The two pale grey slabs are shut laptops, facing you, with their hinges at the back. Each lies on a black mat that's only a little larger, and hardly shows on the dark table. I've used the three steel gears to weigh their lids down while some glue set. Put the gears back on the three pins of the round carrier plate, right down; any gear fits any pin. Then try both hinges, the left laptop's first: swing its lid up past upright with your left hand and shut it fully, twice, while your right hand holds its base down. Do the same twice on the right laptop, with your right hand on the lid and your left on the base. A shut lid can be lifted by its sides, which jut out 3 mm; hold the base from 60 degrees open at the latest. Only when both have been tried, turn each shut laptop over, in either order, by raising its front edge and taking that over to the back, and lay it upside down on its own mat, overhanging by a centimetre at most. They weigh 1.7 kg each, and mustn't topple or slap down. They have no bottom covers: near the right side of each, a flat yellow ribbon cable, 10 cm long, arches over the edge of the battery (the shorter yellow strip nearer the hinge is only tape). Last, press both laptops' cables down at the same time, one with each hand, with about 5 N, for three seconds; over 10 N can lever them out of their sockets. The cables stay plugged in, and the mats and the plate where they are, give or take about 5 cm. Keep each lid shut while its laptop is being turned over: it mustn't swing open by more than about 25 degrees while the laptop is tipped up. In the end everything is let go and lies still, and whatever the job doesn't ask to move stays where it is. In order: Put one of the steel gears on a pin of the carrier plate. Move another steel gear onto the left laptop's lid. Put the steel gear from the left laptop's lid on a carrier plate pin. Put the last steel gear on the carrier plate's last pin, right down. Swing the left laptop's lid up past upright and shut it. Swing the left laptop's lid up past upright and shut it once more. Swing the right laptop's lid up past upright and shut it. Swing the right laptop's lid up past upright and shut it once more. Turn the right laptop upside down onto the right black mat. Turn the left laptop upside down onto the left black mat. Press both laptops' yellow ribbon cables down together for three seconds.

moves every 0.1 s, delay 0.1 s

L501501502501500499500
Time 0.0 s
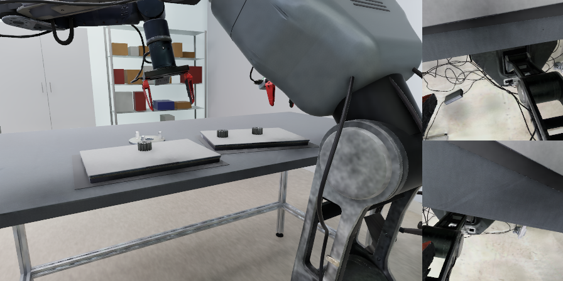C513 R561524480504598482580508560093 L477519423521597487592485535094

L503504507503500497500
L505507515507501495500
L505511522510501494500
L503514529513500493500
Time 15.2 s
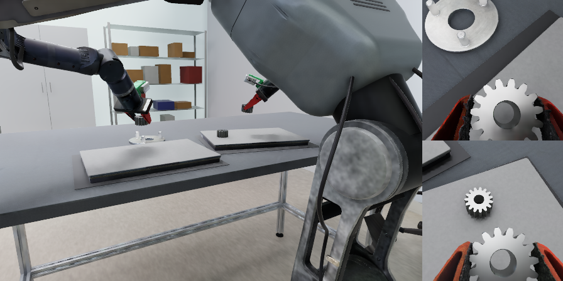C513 R534530510428566520522493597042 L446537471515570569596505473042

L484523529494500500490
L482524543494500499490
L485520548495500498490
L490514544496499497490
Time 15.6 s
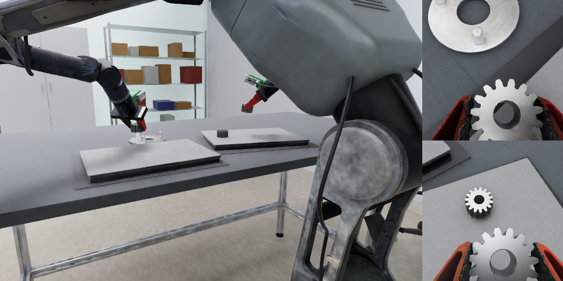C513 R534529510428566520522493597042 L439545481515576563596503473042

L496508531498499498490
L501502516
L503500505
hold
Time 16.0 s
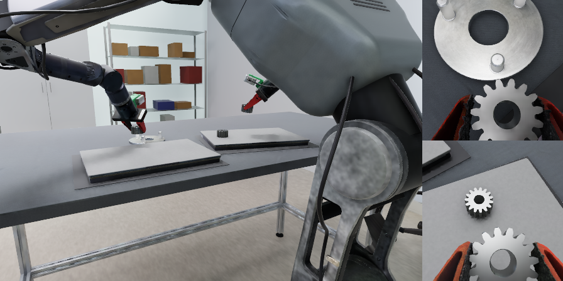C513 R534529510428566520522493597042 L437549491516577562597500474042

hold
hold
R498502499
R490507495500498499490
R480516489499497497490
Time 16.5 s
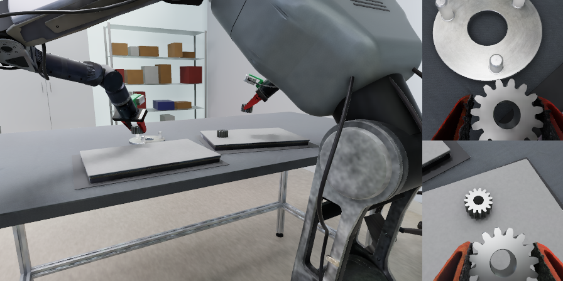C513 R534529510428566521521493597042 L437549491516577562597500474042

R468524479497494497490
R457528469496492497490
R449530460495491496490
R443529450495490496490
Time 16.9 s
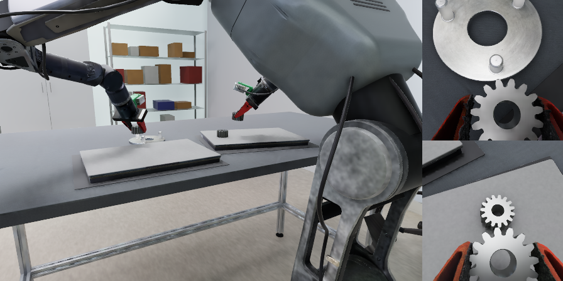C513 R523538504431570516516493599042 L437549491516577562597500474042

R439526441495489497490
R439522433495488498490
R441516429495488498490
R446510428495489498490
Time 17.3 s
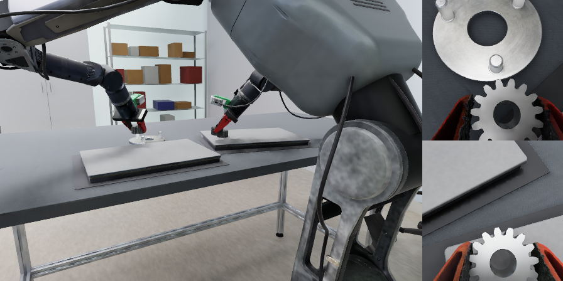C513 R503548487434575506504495600042 L437549491516577562597500474042

R452504431496490498490
R461501438497491499490
R470498448497493500490
R482498465497496500490
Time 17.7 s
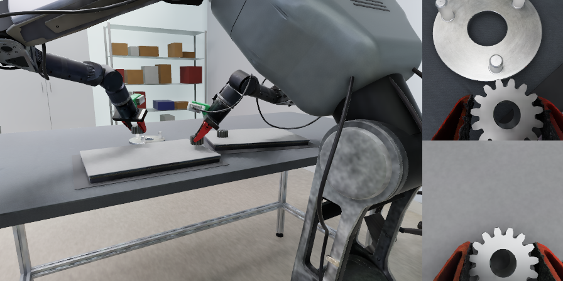C513 R488550466436577497493498600042 L437549491516577562597500474042

R492499481
R498500492
R500501496
R500501496
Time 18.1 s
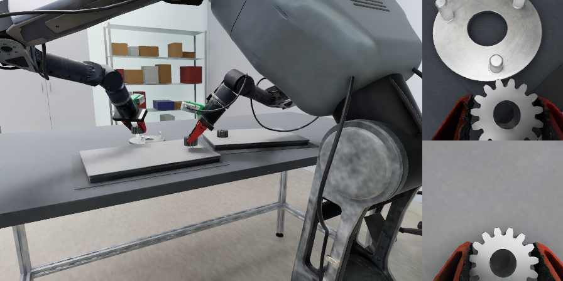C513 R485550461436576494491500600042 L437549491516577562597500474042

R500501496
R500501496
R500501496
R500501497
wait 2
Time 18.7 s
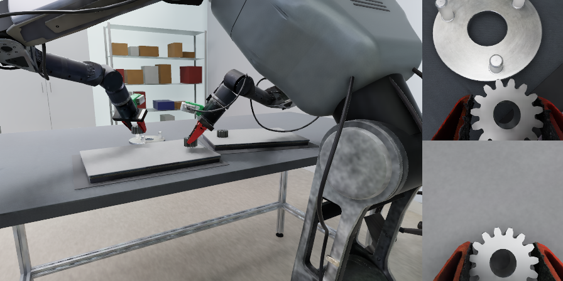C513 R485550460436577494490500600042 L437549491516577562597500474042

hold
R501501499 L501501505
R501503500 L501502510
R500503500 L503503513
R500503501 L504502512
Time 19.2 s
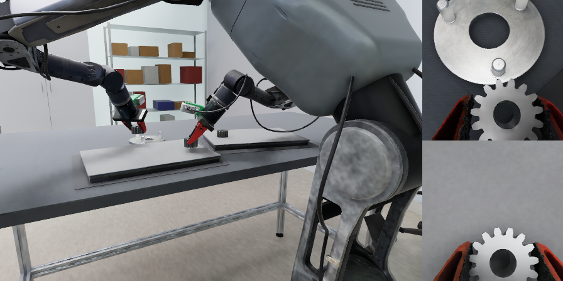C513 R485551460436577494490500600042 L437549493516577562597500475042

R499502500 L504502510
R499502501 L503502509
R500502500 L502502509
R500501500 L502502508
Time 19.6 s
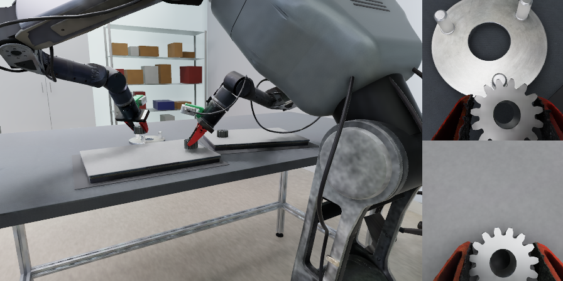C513 R485552460436577494490500600042 L438550497516577562597500474042

R500502501 L502501508
R500502501 L502501507
R500502502 L502501506
L502501505
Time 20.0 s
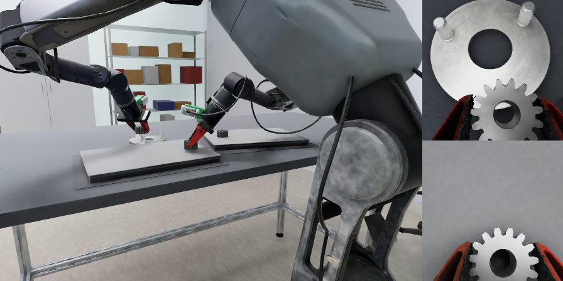C513 R485552459436577493490501600042 L438550499516577562597500474042

L502501505
R500501501 L502501505
L502501505
L502500504
